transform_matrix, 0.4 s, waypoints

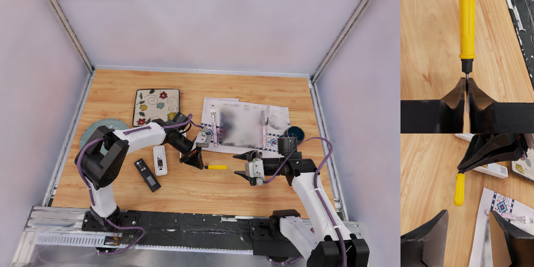R 190 -144 159, 7 93 -35, 85 13 51, 46. L 213 -19 75, -39 -80 -45, -91 25 33, 3. Camera -106 -17 937, 47 1 -88, 4 -100 1
right matrix: -0.527 0.847 0.069 0.190 0.334 0.132 0.933 -0.144 0.782 0.515 -0.352 0.159; gripper: 0.046
left matrix: 0.155 -0.909 -0.386 0.213 -0.538 0.250 -0.805 -0.019 0.828 0.333 -0.451 0.075; gripper: 0.003

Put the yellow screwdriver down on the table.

right matrix: -0.537 0.842 0.049 0.190 0.327 0.154 0.932 -0.142 0.778 0.516 -0.358 0.156
left matrix: 0.135 -0.893 -0.428 0.213 -0.481 0.319 -0.817 -0.022 0.866 0.316 -0.386 0.093; gripper: 0.000
